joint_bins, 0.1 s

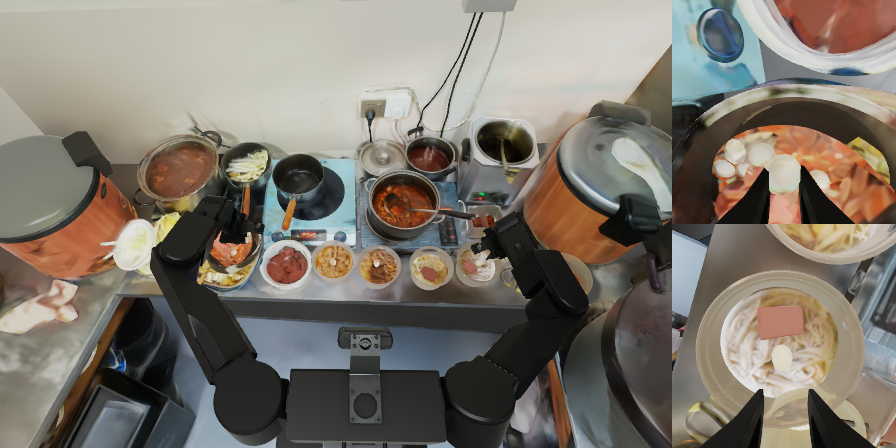R joints -62 45 70 -55 58 70 -51, 497 -419 140, 0 17 -98, 92 38 6, 28. L joints 82 -37 -115 45 16 -60 10, 535 370 144, 6 -16 -99, -99 11 -8, 18. Camera -86 38 1331, 50 2 -87, 2 -100 -1

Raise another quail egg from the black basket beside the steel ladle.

128 128 128 128 128 128 128 73 128 128 128 128 128 128 128 38
